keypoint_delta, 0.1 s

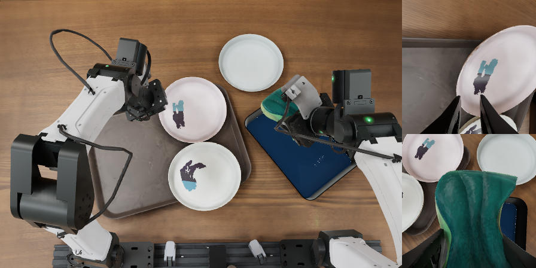R 190 726 270, -40 82 40, 72 2 69, 51. L -120 807 325, 27 95 14, 90 -30 31, 22. Camera 890, -1 95 30, 100 1 0

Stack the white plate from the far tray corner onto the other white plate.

R500500500503500503497499497 L480489493517493497507500510
